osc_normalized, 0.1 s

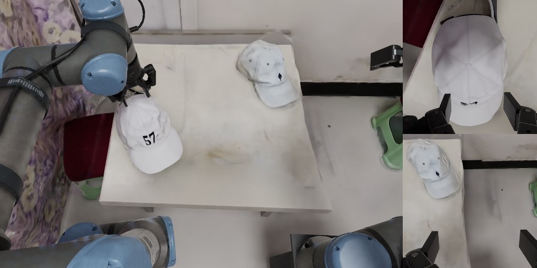R 374 -359 420, 45 0 -89, 1 -100 1, 88. L 398 235 231, 0 0 -100, 50 -87 0, 61. Camera -41 28 902, 45 3 -90, 4 -100 -1

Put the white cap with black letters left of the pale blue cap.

[0.000, 0.000, 0.000, 0.000, 0.000, 0.000, -1.00, 0.019, 0.018, -0.037, -0.005, 0.001, -0.001, -0.28]
